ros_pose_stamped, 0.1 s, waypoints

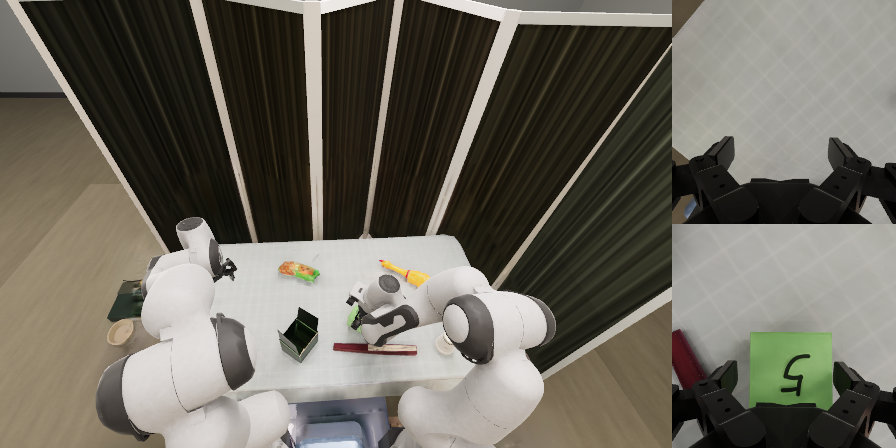R 427 -76 63, 13 20 -97, 87 -50 1, 85. L 436 438 241, 0 0 -100, 77 -64 0, 85. Camera -107 33 1150, 70 0 -72, 2 -100 3
right_pose: {position: {x: 0.4271, y: -0.0764, z: 0.0630}, orientation: {x: -0.859, y: -0.497, z: -0.108, w: 0.057}}
right_gripper: {position: 0.0848}
left_pose: {position: {x: 0.4361, y: 0.4377, z: 0.2415}, orientation: {x: 0.906, y: 0.424, z: -0.001, w: 0.000}}
left_gripper: {position: 0.0847}

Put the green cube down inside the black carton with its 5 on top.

right_pose: {position: {x: 0.4323, y: -0.0783, z: 0.0667}, orientation: {x: -0.866, y: -0.500, z: -0.005, w: 0.002}}
right_gripper: {position: 0.0850}
left_pose: {position: {x: 0.4371, y: 0.4380, z: 0.2409}, orientation: {x: 0.905, y: 0.424, z: -0.001, w: 0.002}}
left_gripper: {position: 0.0845}
